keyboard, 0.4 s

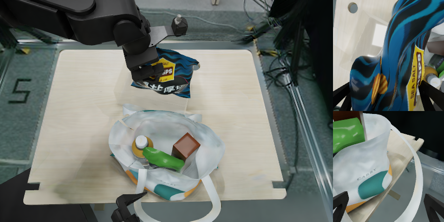R -17 644 39, 78 36 52, 56 -1 -83, 99. L -28 439 349, 24 96 14, 26 8 -96, 83. Camera 747, 2 89 46, 100 -3 0

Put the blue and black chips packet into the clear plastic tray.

L> a6 f19 w53 i3 e2 l1 x3
